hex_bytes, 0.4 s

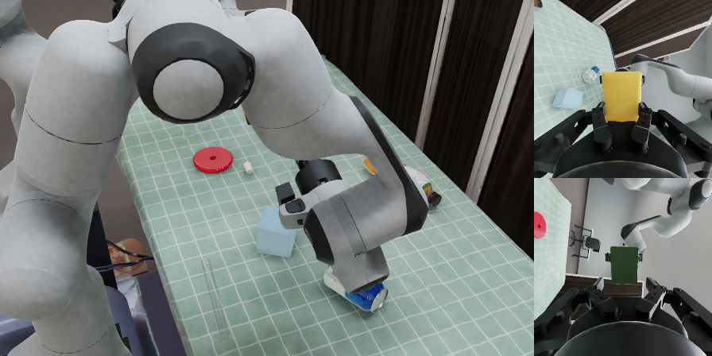R 44 610 905, -36 -34 87, -11 -91 -40, 85. L -17 595 958, 35 34 -87, -11 -91 -40, 55. Camera 901, 0 63 77, 100 0 0

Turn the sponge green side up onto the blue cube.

81C7FFA0D800800800004800800800800800800864
